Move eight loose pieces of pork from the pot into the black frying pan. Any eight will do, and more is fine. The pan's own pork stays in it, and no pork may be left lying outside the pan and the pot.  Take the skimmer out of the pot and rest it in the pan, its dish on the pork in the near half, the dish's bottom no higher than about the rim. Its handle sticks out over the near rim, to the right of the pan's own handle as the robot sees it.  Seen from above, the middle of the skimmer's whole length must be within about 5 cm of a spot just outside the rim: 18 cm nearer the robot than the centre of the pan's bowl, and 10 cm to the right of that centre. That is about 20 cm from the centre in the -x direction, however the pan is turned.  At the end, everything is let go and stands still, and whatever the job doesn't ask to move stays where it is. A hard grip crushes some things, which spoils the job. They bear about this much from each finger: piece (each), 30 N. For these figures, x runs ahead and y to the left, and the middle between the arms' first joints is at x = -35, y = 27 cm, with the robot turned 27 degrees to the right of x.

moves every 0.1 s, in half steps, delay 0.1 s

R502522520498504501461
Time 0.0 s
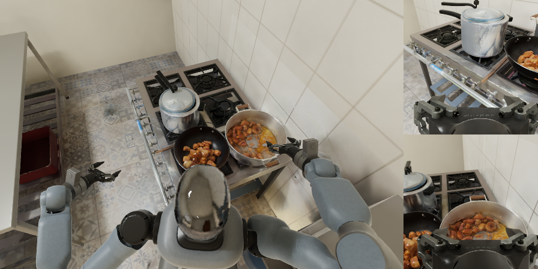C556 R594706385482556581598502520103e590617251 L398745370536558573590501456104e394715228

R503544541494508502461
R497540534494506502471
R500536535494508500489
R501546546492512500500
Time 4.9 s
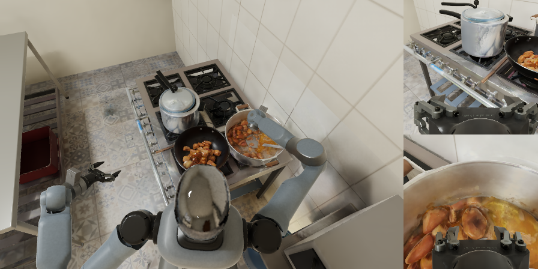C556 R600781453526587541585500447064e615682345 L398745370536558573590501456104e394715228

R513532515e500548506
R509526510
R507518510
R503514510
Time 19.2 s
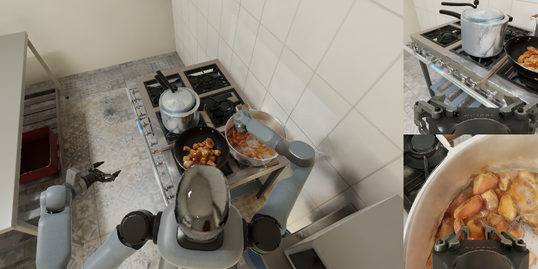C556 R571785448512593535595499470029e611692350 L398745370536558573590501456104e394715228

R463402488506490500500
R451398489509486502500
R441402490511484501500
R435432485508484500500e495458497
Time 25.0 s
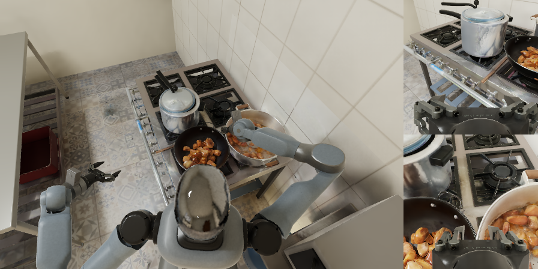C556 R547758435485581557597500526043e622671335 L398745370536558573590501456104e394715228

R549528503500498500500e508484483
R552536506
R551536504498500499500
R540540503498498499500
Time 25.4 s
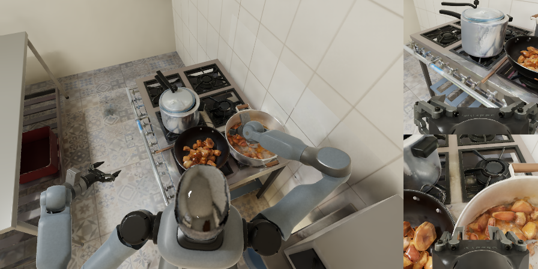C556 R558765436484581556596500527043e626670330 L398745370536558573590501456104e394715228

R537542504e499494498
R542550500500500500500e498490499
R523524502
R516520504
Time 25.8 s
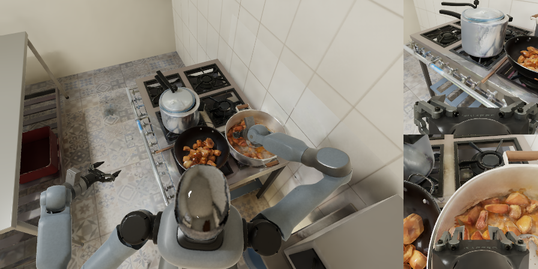C556 R563771436483581556596500529043e626670330 L398745370536558573590501456104e394715228

R510522505
R513528502498498499500
R511524503e490494509
R512518505e490490509
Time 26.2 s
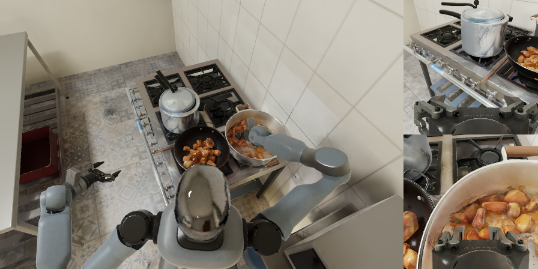C556 R565775437482581556595500530043e626671331 L398745370536558573590501456104e394715228

R509516502
R507514502
R506516500
R509516502
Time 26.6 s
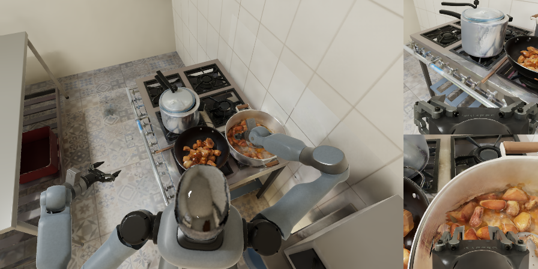C556 R566778438482581556595500530043e624670332 L398745370536558573590501456104e394715228

R506510500
R504506499
hold
hold
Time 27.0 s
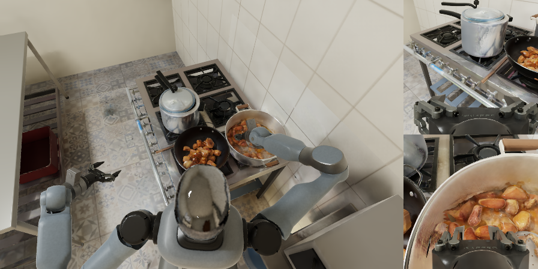C556 R567779438482581556595500530043e623672334 L398745370536558573590501456104e394715228

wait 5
R494510514
R486520531
R485526534
R492526529
R496524522
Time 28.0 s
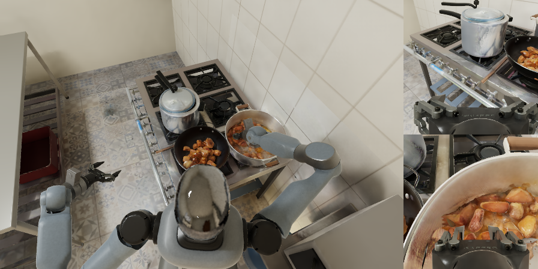C556 R565784443483581556595499530043e621673338 L398745370536558573590501456104e394715228

R495518518
R496510514
R495508510
R493508510
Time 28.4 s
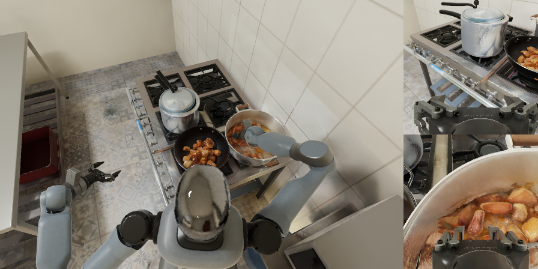C556 R564788446483581556595499530043e618676342 L398745370536558573590501456104e394715228

R490508509
R492508509
R492508509
R493506506
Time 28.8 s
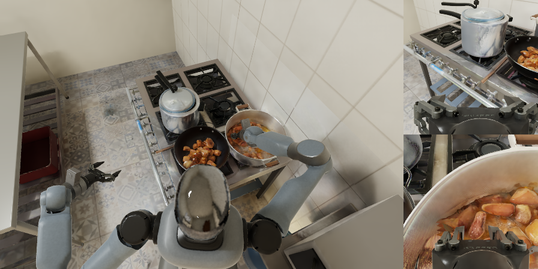C556 R563790448483581556595499530043e617677343 L398745370536558573590501456104e394715228

R495502504501500502494
R497498503501500502494
R499498502500500500488e495492504
R499498502500500500488e495492504
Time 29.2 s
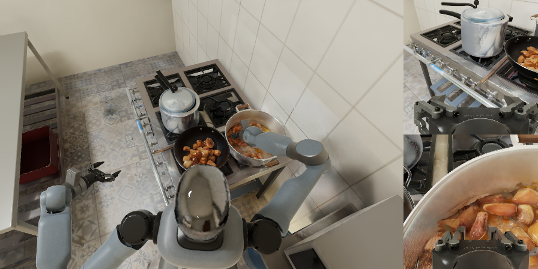C556 R563791448483581556595500530038e616678344 L398745370536558573590501456104e394715228

R499496502500500500488
R501498502501500502488
R500498500500500500488
R502498501500500500488
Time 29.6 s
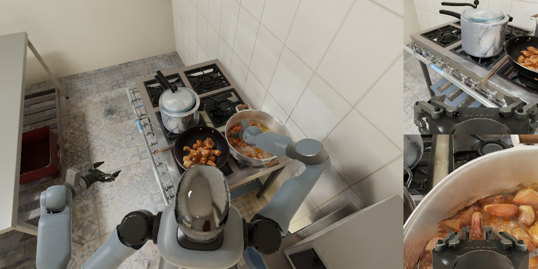C556 R562791448482581556595500531023e615677344 L398745370536558573590501456104e394715228

R500500500500500500488
R500502500500500500489
R500500500500500500490
R500500500500500500494
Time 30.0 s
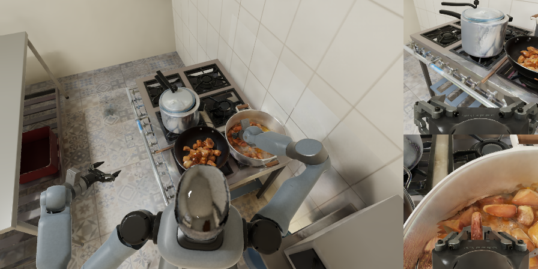C556 R562791448482581556595500530019e615677344 L398745370536558573590501456104e394715228

R500500500500500500494
R500500500500500500494
R500500500500500500504
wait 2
R499488490
R501474481
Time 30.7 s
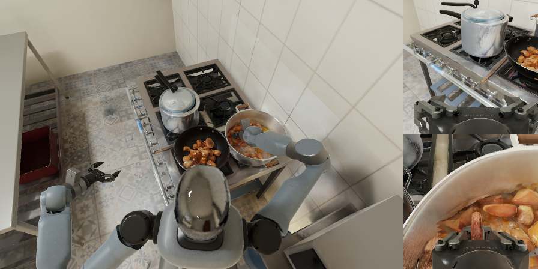C556 R562790448482581556595500530020e616676343 L398745370536558573590501456104e394715228

R499456473
R497446468
R489422470498502501500
R484404473498504501500
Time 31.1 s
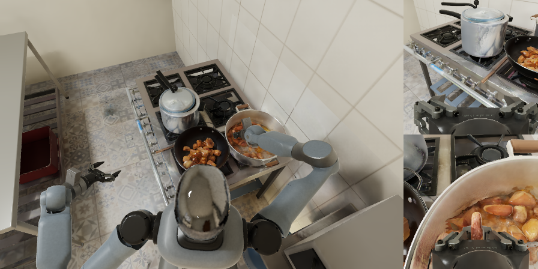C556 R563781443483581555596500529020e619670338 L398745370536558573590501456104e394715228

R476388482500504500500e492426471
R474390482498504499500e480418474
R463404473497504497500
R452420464496506499500
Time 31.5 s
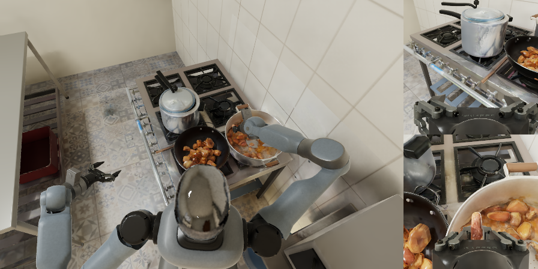C556 R558760438486583554597500525020e618657333 L398745370536558573590501456104e394715228

R441466454496504499500e466450497
R440496457498504499500e461458509
R464516462
R466524468498502499500
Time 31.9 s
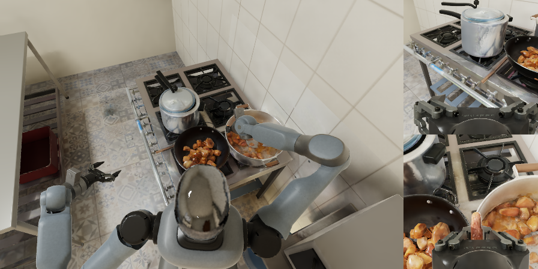C556 R548753430488584553598501521020e612649333 L398745370536558573590501456104e394715228

R459534466498504499500
R459534466
R466536470496502499500
R462542469496504499500
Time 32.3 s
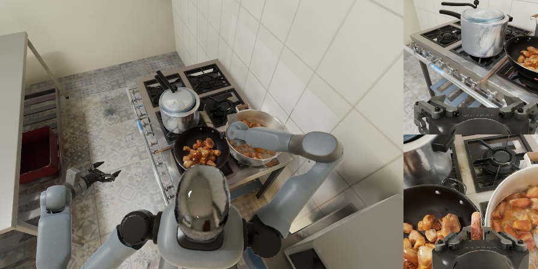C556 R541760424491585552599500517020e608649337 L398745370536558573590501456104e394715228

R465538471
R472542475498502499500
R472552475498504499500e489540534
R471548473e498542530
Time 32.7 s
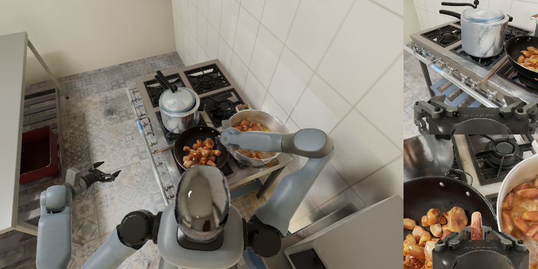C556 R534769419493586550599499515020e604652342 L398745370536558573590501456104e394715228

R481548485496502501500
R488550493
R489552491
R496530495
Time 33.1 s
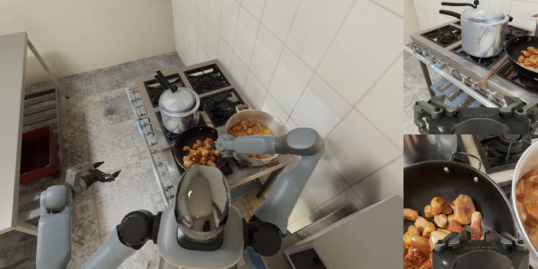C556 R531779416493587549599500514020e602659347 L398745370536558573590501456104e394715228

R495524497498502501500e507532510
R496524499e508536512
R494528495
R496520499
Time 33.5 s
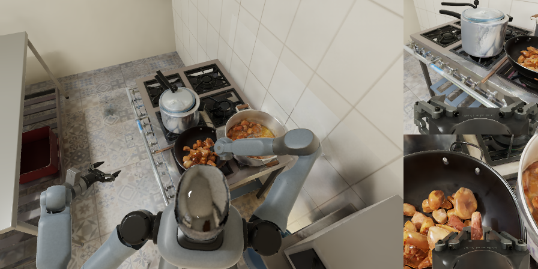C556 R531783416493587548599500513020e602664349 L398745370536558573590501456104e394715228

R496516499
R498514499
R499516498e506524505
R498516499e506526507
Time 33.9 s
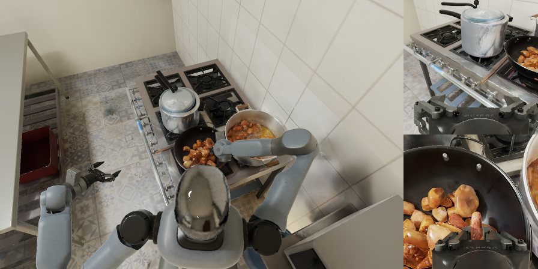C556 R530786415493587549599500513020e602666351 L398745370536558573590501456104e394715228

R497514497
R498506501500500500514
R499502502500500500511
R499500502500500500508
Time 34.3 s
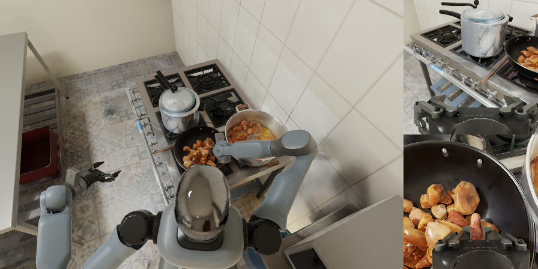C556 R530788415493587548599500513026e602669351 L398745370536558573590501456104e394715228

hold
hold
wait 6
R505462496
R511426495
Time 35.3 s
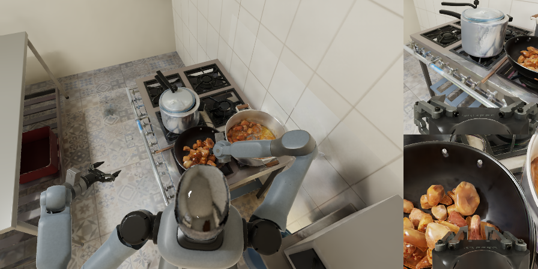C556 R530787415494588548599500513030e603668351 L398745370536558573590501456104e394715228

R516396506502506499531
R524392510502510499531
R540396522502510501521
R558408527502512501506
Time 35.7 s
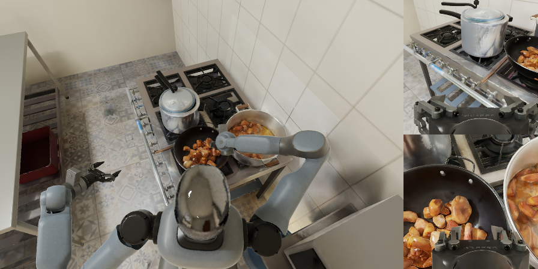C556 R534768416496588548600499509057e607659344 L398745370536558573590501456104e394715228

R567444531502514499500e541498463
R565472531502512501500e538516474
R548494522501508502500
R548504522500508500500
